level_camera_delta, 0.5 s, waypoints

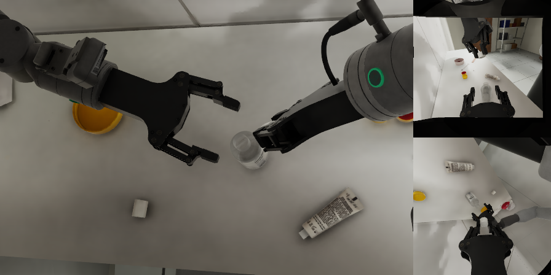R -87 547 139, -67 74 0, -58 -53 -62, 20. L -160 621 162, 91 17 -38, -38 -4 -92, 56. Camera 701, -26 94 23, 96 27 0

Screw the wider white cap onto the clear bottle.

R503505499507496485480 L485509507507503510501
